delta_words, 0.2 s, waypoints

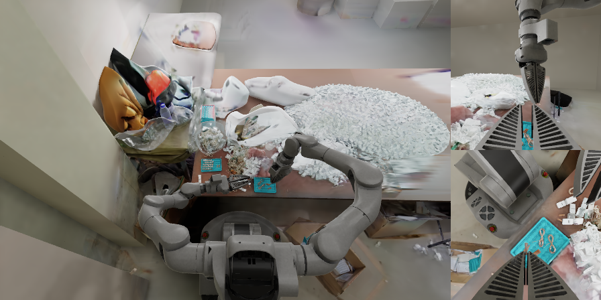R 235 1192 604, -18 98 -9, -66 -5 75, 3. L 93 1169 603, 98 0 19, 19 0 -98, 16. Camera 1296, -2 82 57, 100 3 0

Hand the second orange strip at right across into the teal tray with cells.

R left 16 up 11 away 7 tipnear 2 cw 7 tipleft 2 close 1 L right 0 tipaway 0 open 1
